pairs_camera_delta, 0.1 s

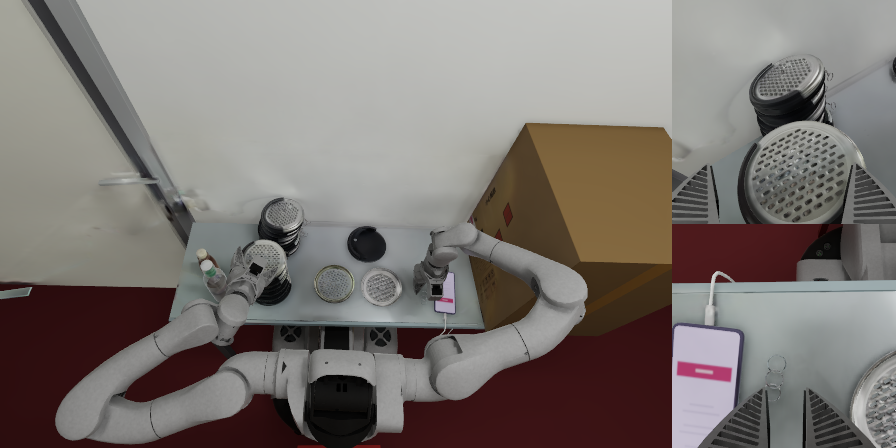R 304 235 1337, 2 53 85, -100 -1 3, 31. L -246 112 1187, 1 -34 94, 85 50 17, 119. Camera 1295, 3 -53 -85

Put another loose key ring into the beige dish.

R: position x=+8 y=+24 z=-3 rotation rx=+0.0 ry=-2.3 rz=+0.3 grip=+1
